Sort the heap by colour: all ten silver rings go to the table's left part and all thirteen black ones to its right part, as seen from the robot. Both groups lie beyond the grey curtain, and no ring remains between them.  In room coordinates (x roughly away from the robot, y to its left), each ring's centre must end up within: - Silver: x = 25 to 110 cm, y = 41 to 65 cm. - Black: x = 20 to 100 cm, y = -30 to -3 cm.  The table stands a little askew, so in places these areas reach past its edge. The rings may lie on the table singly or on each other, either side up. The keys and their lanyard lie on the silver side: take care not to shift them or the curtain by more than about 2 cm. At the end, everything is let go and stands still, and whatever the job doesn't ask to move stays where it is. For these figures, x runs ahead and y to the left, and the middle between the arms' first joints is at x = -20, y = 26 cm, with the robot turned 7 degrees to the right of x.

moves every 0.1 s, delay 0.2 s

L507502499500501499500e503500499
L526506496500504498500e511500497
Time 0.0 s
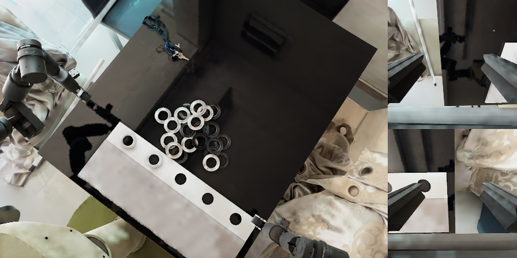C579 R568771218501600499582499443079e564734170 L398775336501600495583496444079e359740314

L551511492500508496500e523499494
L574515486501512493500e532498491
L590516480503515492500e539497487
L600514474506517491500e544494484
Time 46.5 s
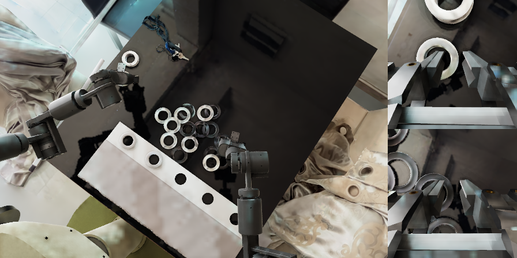C579 R540798298509594533597500475023e547719201 L437799361503594533600500491029e379744300

R500500500500500500495
R500501500500500500495
R499500500500500500495
R500500500500500500495
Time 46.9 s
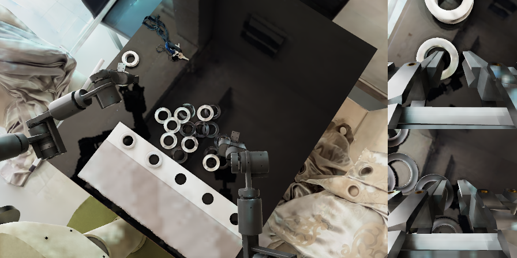C579 R541798298509594533597500475017e547718201 L437799361503594533600500491029e379744300

R500500500500500500495
R500500500500500500495
R500501500500500500495
R500496500500500500495 L500494500
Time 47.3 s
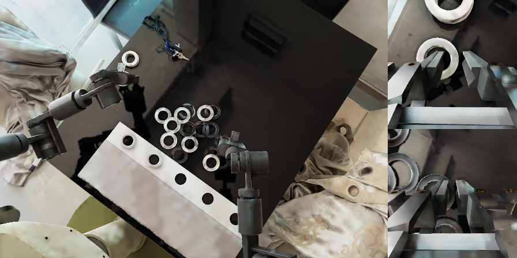C579 R540798299509594533597500475012e547718201 L437799361503594533600500491029e379744300

R500490500500500500495 L500488500
R501488500500500500495 L500486500
R501488500500500500508 L500486500e499493510
R500493500 L500490500e497494510
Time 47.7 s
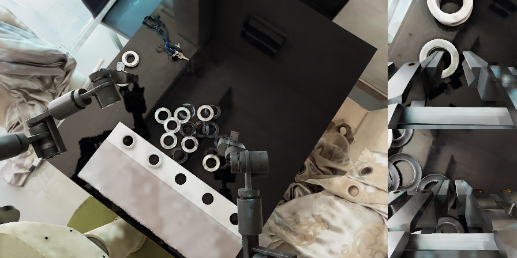C579 R540797298508594533597500475009e547718201 L437797361503594533600500492029e379744301

R500497500 L499496501
hold
hold
hold
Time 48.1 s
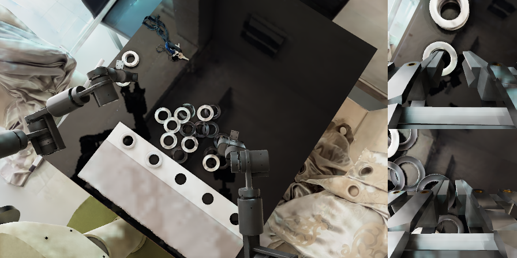C579 R539794298508594533597500476010e549717201 L437793361503594533600499491029e379742303

R511500495500503500500e506501494
R537502482501511500500e519504482
R564503467502520499500e533506467
R575502455502523498500e537504459
R568500455501521498500e532502460
R546500467501514499500e520501472
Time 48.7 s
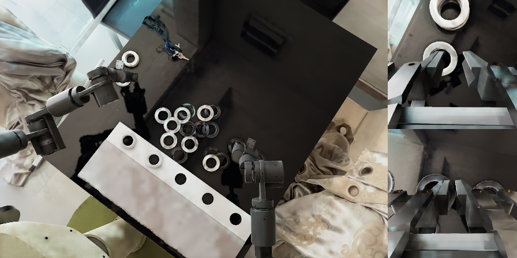C579 R553794292513593533592501460010e555718194 L437793361503594533600500491029e379742303

R519500486501505499500e509500487
R503500497
hold
hold
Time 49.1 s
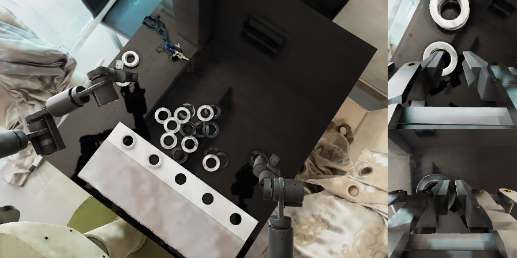C579 R574794278522593531581500441010e565719182 L437793361503594533600500491029e379742303

hold
L507501499500503500500e502499500
L526503495500510499500e507496499
L550504489500520497500e514492498
L570504481501528496500e520489497
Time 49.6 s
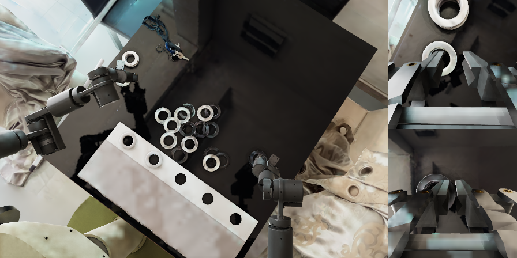C579 R574794279522592531581500441010e565719182 L439793361504594533599500488029e380741303

L582503474502533495500e524486496
L588501467504536495500e526483494
L588498463505535494500e527481493
L582495461506534493500e525481493
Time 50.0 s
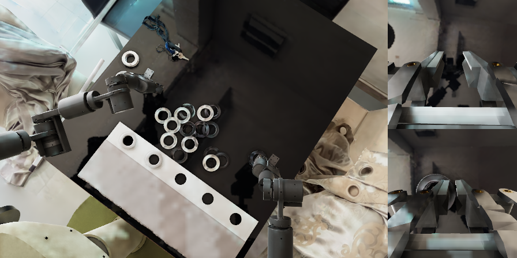C579 R574794279522592531581500441010e565719182 L470795352523593529584496446029e388736302

L572493463507530493500e522482493
L558493468507525494500e520484493
L543492476506519496500e515487494
L525494486503510497500e510491496
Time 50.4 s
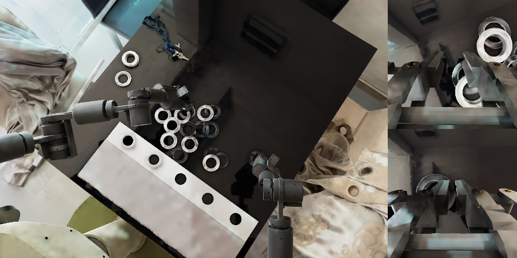C579 R574794279522592531581500441010e565719182 L502793337543587522549497413029e397729299

L510497494501503498500e503497498
L503499498
hold
hold
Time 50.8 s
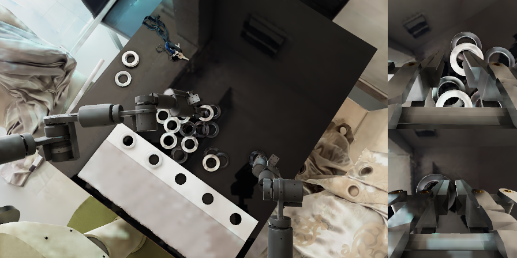C579 R574794279522592531581500441010e565719182 L512791332549585519537500407029e401726298

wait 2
R500501500 L501502501
R500501501 L503504501
R500502500 L503505501
L504504500e501490507
R500502500 L503504500e501489509
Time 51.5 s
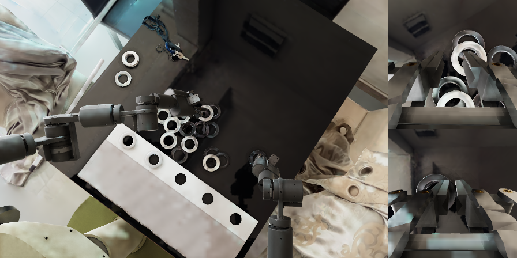C579 R574794279522592531581500442010e565719182 L512793332549585519537500407029e402725298

R500502500 L502503502
R500502500 L502503502
L502502501
L502502500
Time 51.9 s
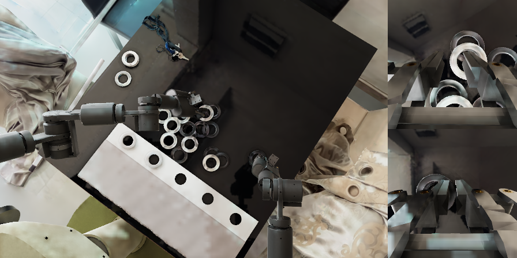C579 R573795279522592531581500442010e565719182 L513794332549585519537500407029e402723300

R500501500 L501502500
R501502500 L501502500
R501502500 L501502500
R500502500 L500502499
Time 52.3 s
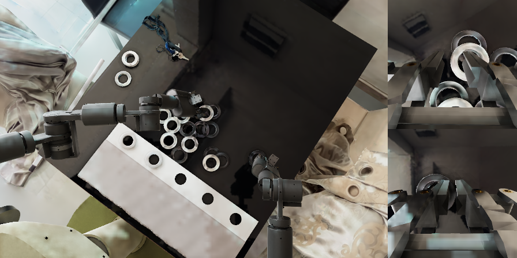C579 R573795279522592531581500442010e565719182 L514796333549585520537500407029e403722299

L500502500
R499502500 L500502500e500496503
L500502500e500496503
R500502500 L500502501
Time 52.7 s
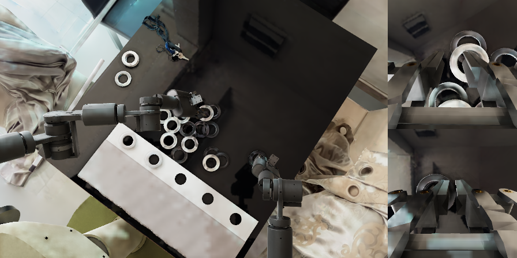C579 R574796279522592531581501441010e565719182 L514796332549585519537500407029e403722299

L500502500
L500503500
R500502500 L500503500
hold
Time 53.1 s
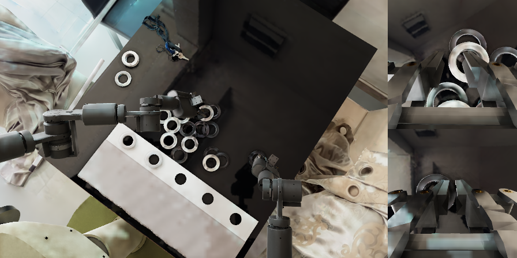C579 R574796279522592531581501441010e565719182 L514797332549585519537500407029e403721300

hold
hold
hold
R500500500500500500521 L500499500500501500495
R500499500500500500521 L500499500500501500495
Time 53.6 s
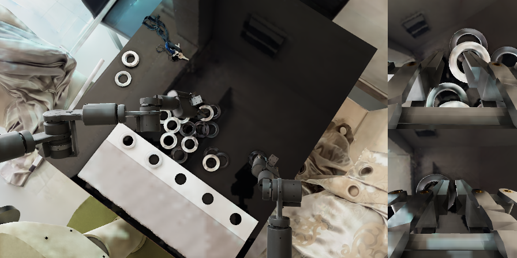C579 R574797279522592531581501441010e565720182 L514798332549585519537499407029e403722300

R500500500500500500516 L500500500500500500495
L500500500500500500495
L500500500500500500495
L500500500500500500495
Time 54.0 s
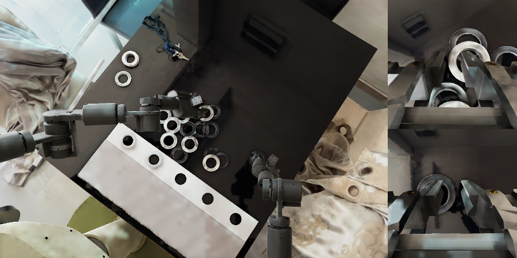C579 R574797279522592531581501441028e565720182 L514798332549585519536500407023e403722300

L500500500500500500495
L500500500500500500495
L500500500500500500495
L500500500500500500495
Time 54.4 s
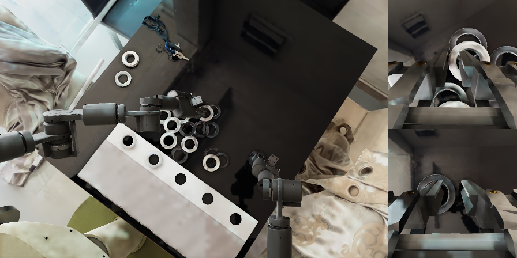C579 R574797279522592531581501441028e565720182 L514798332549585519536500407016e403722300

L500500500500500500495
L500500500500500500495
R500494500 L500497500500500500495
R500488500 L500493500500500500495
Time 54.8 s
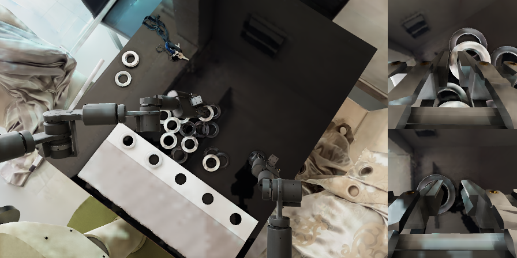C579 R574797279522592531581500441028e565719182 L514798332549585519536500407013e403722300

R500485500 L500491500500500500508
R500485500 L500491500
R500491500 L500495500
R500497500
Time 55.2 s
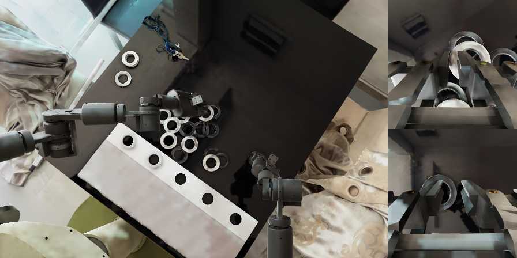C579 R573793279522593531582500442028e565718183 L514795332550585519536500407012e403721300

hold
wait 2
L497500504500499500500e499500502
L489501515500496500500e491503509
L477502528500493500500e481507517
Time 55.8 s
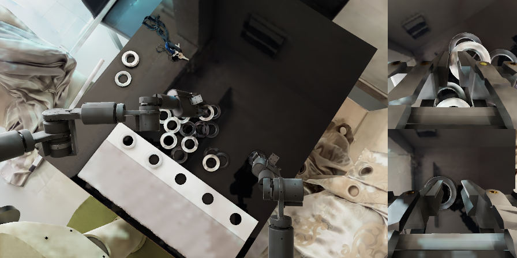C579 R573791279522592531582500442028e565717183 L514794332550585519536500407012e402721301

L464502539499491499500e469510525
L452503546499489499500e458512531
L440504548500488500500e450510532
L432503545500488501500e443507532
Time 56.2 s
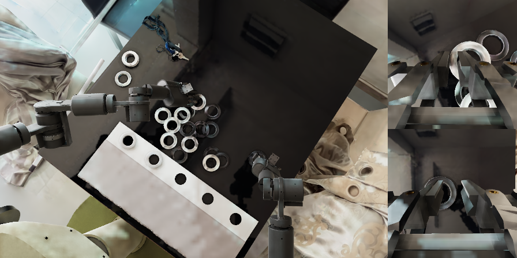C579 R573791279522592531581500442028e565717183 L503794345549584524547498412012e392724309

L425502540499488501500e438503530
L420500533499488502500e435499527
L418500525499488503500e435494523
L420499516499490503500e436489518
